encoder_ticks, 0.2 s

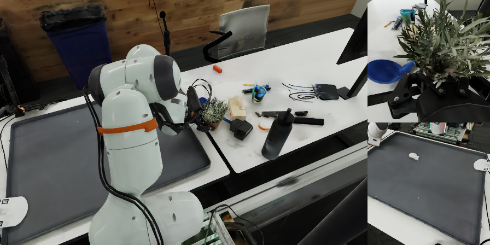R joints -10 37 -20 -116 -78 137 -36, 452 -427 25, -18 -82 -55, -98 21 0, 81. Camera -210 -4 880, 62 -26 -74, -39 -92 -1
1936,2467,1820,725,1166,3604,1640,81

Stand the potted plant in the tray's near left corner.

1931,2474,1826,731,1172,3603,1633,42
